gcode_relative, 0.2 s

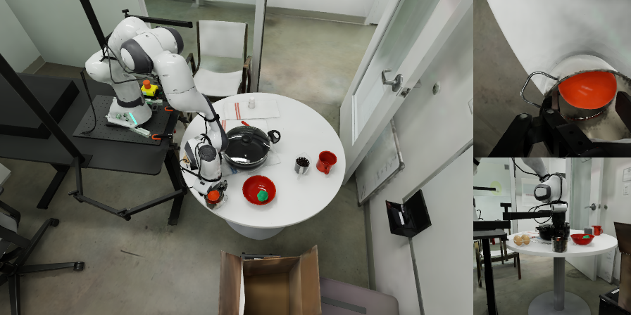R 450 -375 50, -1 0 -100, 94 35 0, 56. Camera 607 -929 1171, -5 57 -82, 99 10 1

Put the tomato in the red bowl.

G91 G1 X-0.9 Y1.1 Z-4.1 A0.0 B0.0 C0.0 S55.8
